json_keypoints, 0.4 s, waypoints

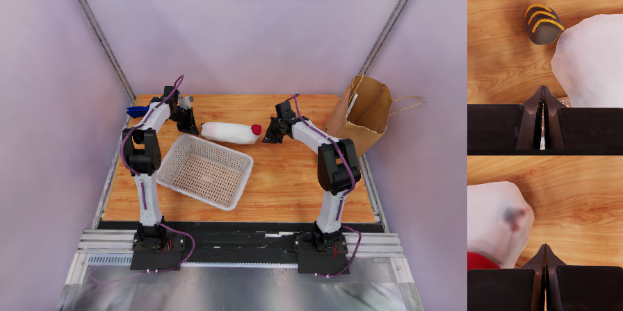R 431 -114 78, 46 33 -82, -18 -87 -45, 0. L 472 198 80, 28 -49 -82, -11 -87 48, 0. Camera -172 12 954, 51 1 -86, 1 -100 -1
{"right": {"points": [376.1, -153.3, 177.0, 433.2, -104.9, 82.7, 429.6, -122.4, 73.7]}, "left": {"points": [437.7, 257.3, 178.9, 470.5, 189.6, 84.9, 472.7, 207.0, 75.2]}}

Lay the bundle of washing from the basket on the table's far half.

{"right": {"points": [381.4, -140.5, 186.7, 437.9, -87.9, 94.3, 435.4, -105.4, 85.0]}, "left": {"points": [431.2, 240.3, 186.8, 469.7, 173.1, 94.7, 472.0, 190.5, 85.1]}}
